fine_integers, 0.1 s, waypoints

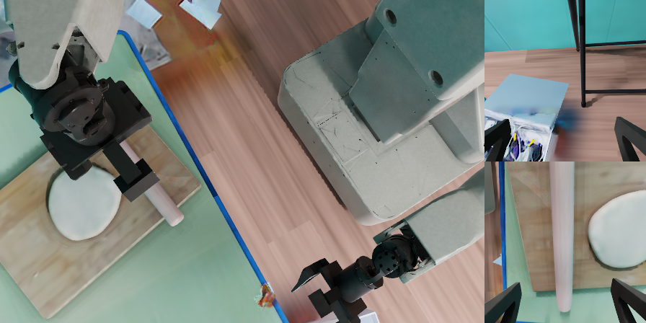R 602 -96 115, 1 0 -100, 99 12 1, 77. L 471 280 -231, 78 6 -62, -2 -99 -13, 89. Base. Camera 537 137 763, -11 -17 -98, -85 53 0
60178,-9648,11466,20804,23408,107,7653,47089,28003,-23054,-27334,1186,-13134,8943,0,0,0

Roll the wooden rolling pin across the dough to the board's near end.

60010,-9869,11985,20715,23524,-11,7992,47098,27978,-23099,-27295,1189,-13156,8943,-27,0,-1
